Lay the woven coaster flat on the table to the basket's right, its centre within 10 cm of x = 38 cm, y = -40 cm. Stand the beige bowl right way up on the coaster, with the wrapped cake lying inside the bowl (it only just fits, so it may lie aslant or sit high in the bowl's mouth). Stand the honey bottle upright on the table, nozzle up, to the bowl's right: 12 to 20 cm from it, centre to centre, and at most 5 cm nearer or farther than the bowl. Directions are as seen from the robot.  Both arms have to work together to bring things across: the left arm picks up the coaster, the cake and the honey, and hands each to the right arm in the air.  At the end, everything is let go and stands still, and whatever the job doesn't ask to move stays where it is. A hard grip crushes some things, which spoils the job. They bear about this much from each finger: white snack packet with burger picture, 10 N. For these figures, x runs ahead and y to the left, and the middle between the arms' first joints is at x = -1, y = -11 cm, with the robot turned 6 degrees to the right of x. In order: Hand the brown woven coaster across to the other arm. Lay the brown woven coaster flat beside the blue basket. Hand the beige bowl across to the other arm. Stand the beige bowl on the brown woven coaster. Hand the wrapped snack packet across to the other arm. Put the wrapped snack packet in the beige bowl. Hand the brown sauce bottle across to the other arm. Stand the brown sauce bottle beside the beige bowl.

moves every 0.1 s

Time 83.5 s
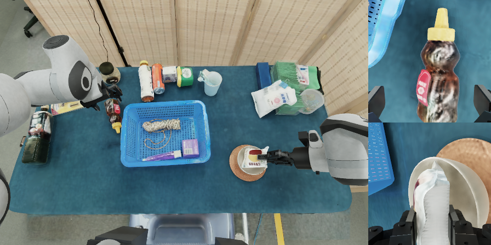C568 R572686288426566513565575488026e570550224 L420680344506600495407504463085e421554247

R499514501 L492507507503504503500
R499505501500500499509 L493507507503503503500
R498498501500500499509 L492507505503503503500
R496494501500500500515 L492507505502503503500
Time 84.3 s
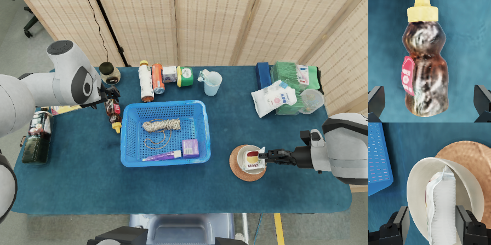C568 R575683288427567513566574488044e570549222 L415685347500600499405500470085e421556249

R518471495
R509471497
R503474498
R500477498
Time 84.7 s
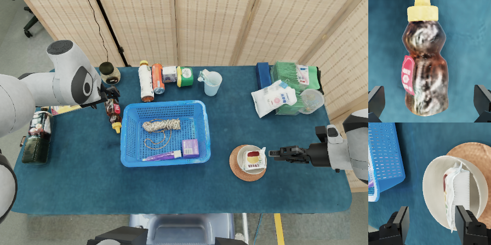C568 R579672288427567513566575489044e569546215 L415684347500600500405500470085e421556249

R500487497
R497491498
R494492499
R494489500
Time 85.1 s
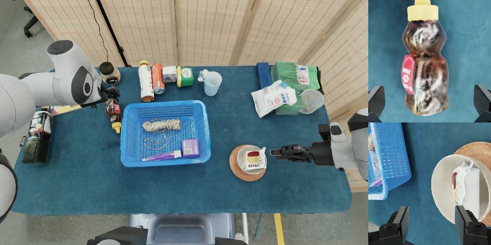C568 R578667288426566513565575489044e568544212 L415685347500600500405500470085e421556249

R495490500
R496493499
R496494499
R495493499500499500500
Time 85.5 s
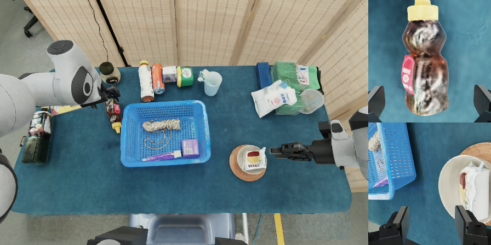C568 R576664289426566513565575489044e567543209 L415685347500600500405500470085e421556249

R495492499
R497496498
R499498498
hold
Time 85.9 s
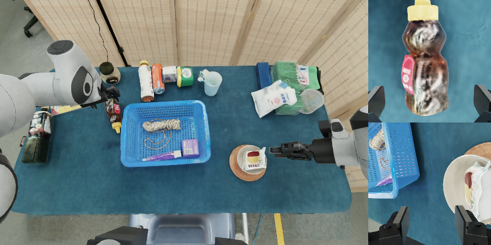C568 R576663288426566513565575489044e566543208 L415685347500600500405500470085e421556249

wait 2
R489491502499499499507
R478483505499499499507
R470477508
R472480507500499500500
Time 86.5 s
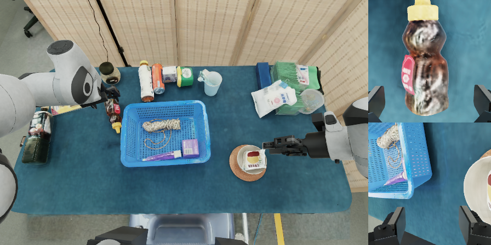C568 R567656291427567511566574490051e563541202 L415685347500600500405500470085e421556249

R474482506500499500507
R473481507500499500507
R471479508500499500512
R472480507500500500507
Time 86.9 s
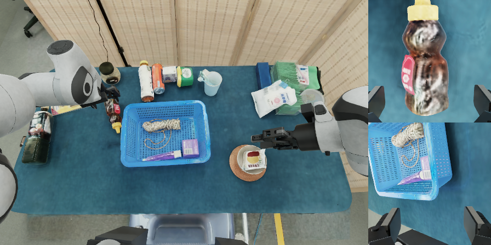C568 R555648294426567510566574491063e560540196 L415685347500600500405500470085e421556249

R473481507500500500505
R473480507
R472479508500499500500
R472480508
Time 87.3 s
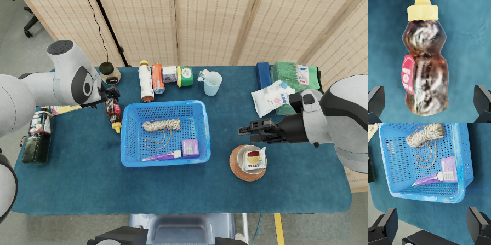C568 R544639297426567509566574492065e557539191 L415685347500600500405500470085e421556249

R472481509
R473480508500499500500
R473480508
R473480508
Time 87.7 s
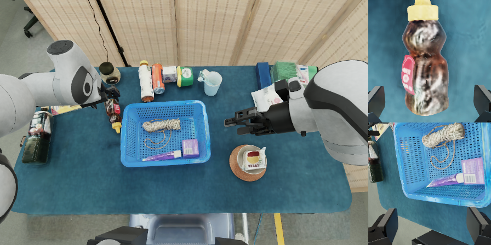C568 R533631300426567508567574493065e556539189 L415685347500600500405500470085e421556249

R484488504
R487490503500499500500
R487490504
R482487506
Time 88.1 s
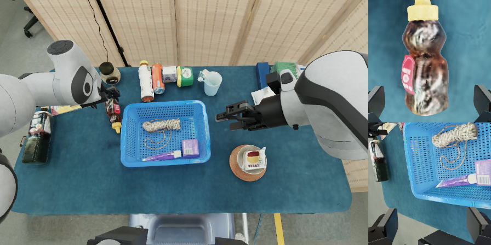C568 R526626302426567507567574494065e555539188 L415685347500600500405500470085e421556249

R488492504
R493495502
R493495502
R491494502
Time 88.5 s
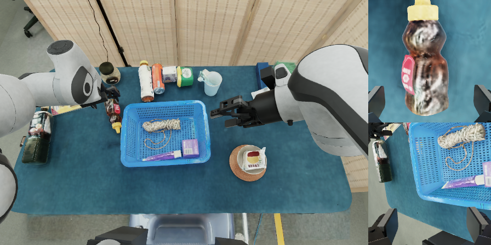C568 R523623303426567507567574494065e555539187 L415685347500600500405500470085e421556249

R492494502
R494496502
R494495502500499500500
R493496502
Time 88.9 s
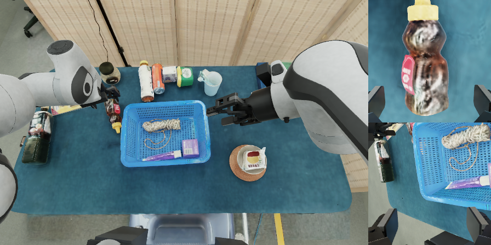C568 R520621304426567506567574494065e554539187 L415685347500600500405500470085e421556249

R494496502
R497499501
hold
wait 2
L501513502500499500500
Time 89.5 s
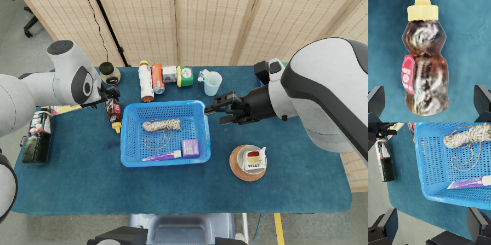C568 R519621304426567506567574494065e554539187 L415685347500600500405500469085e421557250

L502527504500498500500
L502535505
L500531505501498500500
L499522503
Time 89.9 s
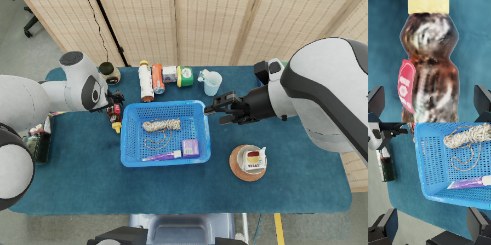C568 R519621304426567506567574494065e554539187 L416698349500600500406500467085e420563257

L499520501
L501513501500500500460
L500503501500500500460
L499496501500500500460
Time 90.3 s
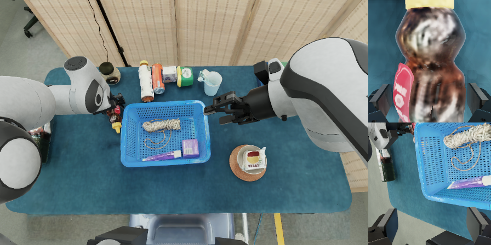C568 R519621304426567506567574494065e554539187 L416702349500600500406500466068e420565259

L499497499499500500460
L500500499499500500460
L500500499500500500460
L500500500500500500460
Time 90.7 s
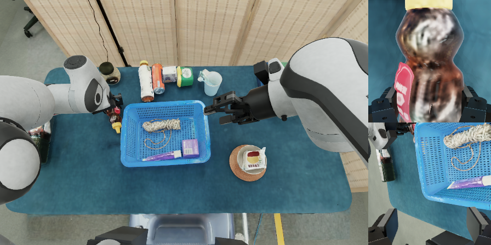C568 R519621304426567506567574494065e554539187 L416702349500600500406500466051e420565259

L500500500500500500460
L500500500500500500460
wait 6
L500490499
L500479499
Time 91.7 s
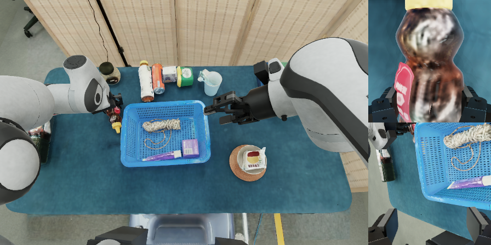C568 R519621304426567506567574494065e554539187 L416700349500600500406500466051e420564258

L500465499
L501458499
L501456499
L500456499
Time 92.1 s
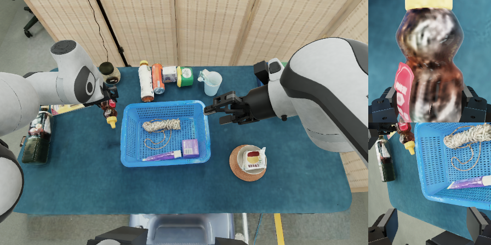C568 R519621304426567506567574494065e554539187 L415684349500600500406500466051e421558251

L500473499
L501491499
L501505499
L501502501
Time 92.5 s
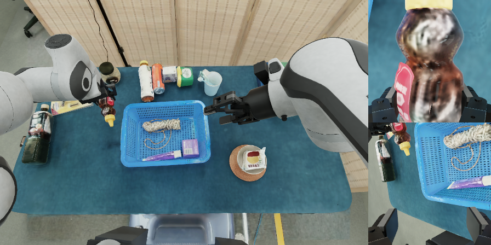C568 R519621304426567506567574494065e554539187 L416681349500600500406500466051e421556249

L500495501
L500495500
hold
hold
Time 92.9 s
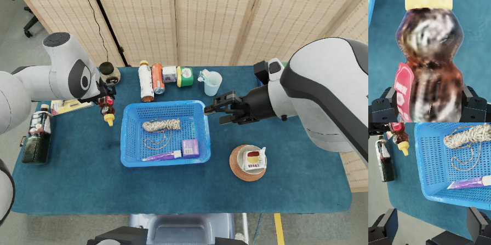C568 R519621304426567506567574494065e554539187 L415679349500600500406500466051e421555248

hold
hold
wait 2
L511492494498496497490
L521483488496492495490
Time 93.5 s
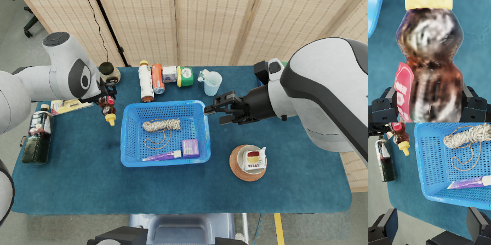C568 R519621304426567506567574494065e554539187 L418678348503600498407502463051e422555247

L527477484495490494490
L525477484496490495490
L524481484496490495490
L525482484495490495490
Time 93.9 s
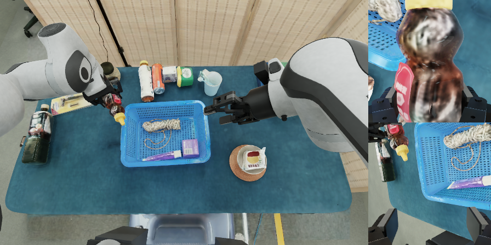C568 R519621304426567506567574494065e554539187 L429669342512599493414507449051e424550241

L527481484495490494490
L527482484495489494490
L526485483495489494490
L528487482495489494490
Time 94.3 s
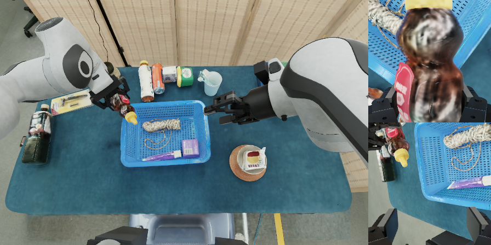C568 R519621304426567506567574494065e554539187 L440662335522597489424510435051e426547235

L529488483495489494490
L529488483495489494490
L529488483495488493490
L528488483495488493490
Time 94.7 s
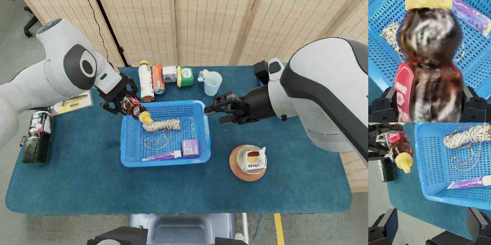C568 R519621304426567506567574494065e554539187 L453657329534593486438511422051e428545230

L528488482495488494490
L529488482495489494490
L530487482495489494490
L529488482495488493490
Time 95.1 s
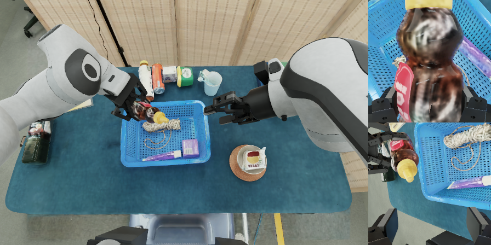C568 R519621304426567506567574494065e554539187 L465652322545588486453510412051e430543223

L528489483495488493490
L529491483495488494490
L529494483495488494490
L530496483495488493490
